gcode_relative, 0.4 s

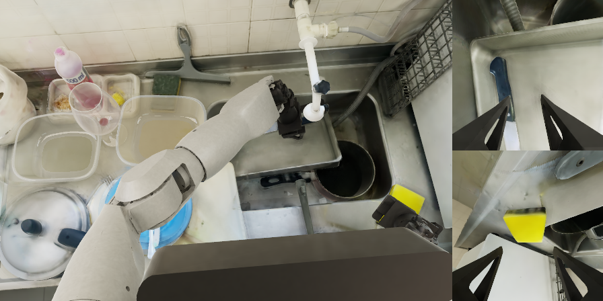R 253 -404 82, 35 -37 -86, 66 75 -6, 89. L 547 -206 -57, -16 -44 -89, -99 2 16, 53. Camera 155 38 1012, 30 -2 -95, -7 -100 0

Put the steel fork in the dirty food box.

T1 G91 G1 X0.0 Y0.0 Z0.0 A0.0 B0.0 C0.0 S89.1
T2 G91 G1 X-22.6 Y50.5 Z62.7 A0.8 B5.1 C-11.8 S53.6
